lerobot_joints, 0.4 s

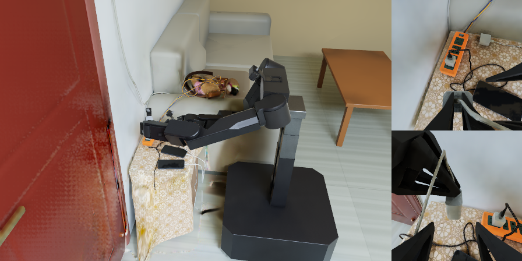R joints -23 2 29 -85 -10 -14 35, 569 -34 153, 90 25 -35, 26 -96 0, 55. L joints 69 -9 -70 31 53 -54 -24, 623 -14 174, 19 -74 -65, -97 -25 0, 9. Camera 162 1500 1239, 11 -82 -56, -99 -14 0
{"right_j1.pos": -23.2, "right_j2.pos": 2.5, "right_j3.pos": 29.2, "right_j4.pos": -85.1, "right_j5.pos": -9.8, "right_j6.pos": -14.0, "right_j7.pos": 34.9, "right_grip.pos": 55, "left_j1.pos": 69.5, "left_j2.pos": -8.6, "left_j3.pos": -70.1, "left_j4.pos": 30.7, "left_j5.pos": 52.6, "left_j6.pos": -53.8, "left_j7.pos": -24.4, "left_grip.pos": 9}

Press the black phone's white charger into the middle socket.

{"right_j1.pos": -26.9, "right_j2.pos": 0.7, "right_j3.pos": 28.8, "right_j4.pos": -77.5, "right_j5.pos": -10.7, "right_j6.pos": -13.4, "right_j7.pos": 31.5, "right_grip.pos": 54, "left_j1.pos": 69.5, "left_j2.pos": -8.6, "left_j3.pos": -70.1, "left_j4.pos": 30.7, "left_j5.pos": 52.6, "left_j6.pos": -53.8, "left_j7.pos": -24.3, "left_grip.pos": 0}
